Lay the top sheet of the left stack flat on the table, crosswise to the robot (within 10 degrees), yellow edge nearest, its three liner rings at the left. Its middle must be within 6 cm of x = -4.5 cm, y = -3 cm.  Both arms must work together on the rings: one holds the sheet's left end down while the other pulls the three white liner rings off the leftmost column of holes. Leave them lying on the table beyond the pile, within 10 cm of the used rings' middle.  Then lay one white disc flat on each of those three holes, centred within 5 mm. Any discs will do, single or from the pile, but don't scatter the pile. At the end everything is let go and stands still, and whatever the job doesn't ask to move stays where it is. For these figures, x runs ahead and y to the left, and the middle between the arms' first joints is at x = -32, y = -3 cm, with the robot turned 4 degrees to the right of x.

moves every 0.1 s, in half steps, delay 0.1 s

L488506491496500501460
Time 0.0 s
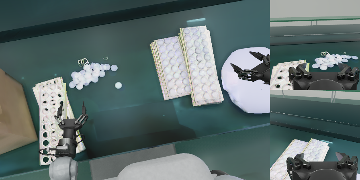C575 R598741347457556571585500552090e639703202 L434783314497530595600499503089e440757154

L478512480492498500460
L462516468487496501460
L458520461485496501472e467470475
L451520457485496501484e461466474
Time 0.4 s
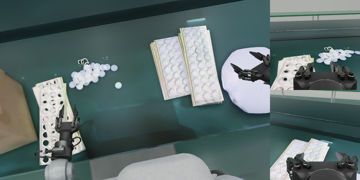C575 R598741347457556571585500552090e639703202 L429786310496536593600499505043e439755152

L453522456483498502493
L453524458485498503500
L456520462487498501500
L471516474492498500500
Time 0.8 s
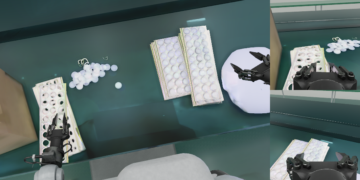C575 R598741347457556571585500552090e639703202 L420791301494546589600500507032e433749147

L476516480
L479518478496498499500e482478487
L477520478494498501500e478478488
L481514485
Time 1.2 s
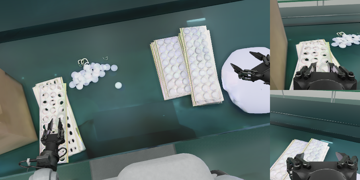C575 R598741347457556571585500552090e639703202 L415794297493549587600500508031e431745145

L486512488
L488510489
L490510489
L488510489
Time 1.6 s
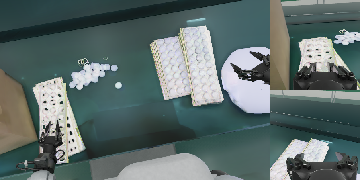C575 R598741347457556571585500552090e639703202 L412795295493549587600501508031e430743144

L488510489e485486494
L490510489e484486496
L494508492
L497504497
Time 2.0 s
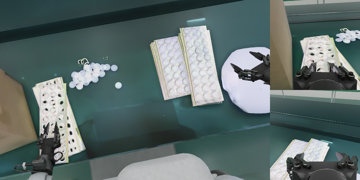C575 R598741347457556571585500552090e639703202 L410797293493549587600501508031e428741143

hold
hold
L498504500
L498506500
L500510500
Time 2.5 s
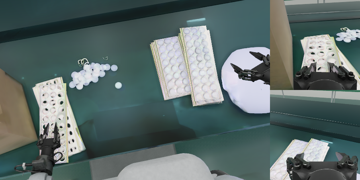C575 R598741347457556571585500552090e639703202 L410797293492550586600501508031e428741143

L501512502
L501514502
L500512500
L500514500
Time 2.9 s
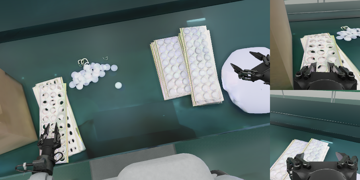C575 R598741347457556571585500552090e639703202 L410800293492550586600501508031e428742143

L502514500
L502514500
L502514500
L500500500
